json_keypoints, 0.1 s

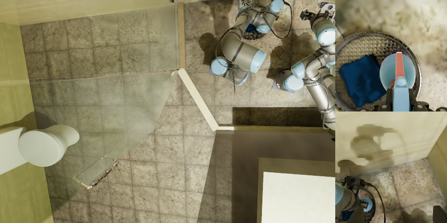R 374 -173 616, 50 2 -87, 0 -100 -2, 88. L 409 13 184, 0 0 -100, -25 -97 0, 20. Camera 22 175 2000, -26 22 -94, 20 -94 -27
{"right": {"points": [313.8, -174.7, 720.1, 373.6, -118.9, 617.1, 374.1, -226.5, 615.3]}, "left": {"points": [409.2, 12.6, 304.4, 403.6, -6.4, 184.4, 413.9, 32.5, 184.5]}}

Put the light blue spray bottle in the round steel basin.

{"left": {"points": [408.5, 12.4, 294.4, 405.5, 3.2, 174.4, 410.5, 22.5, 174.4]}}
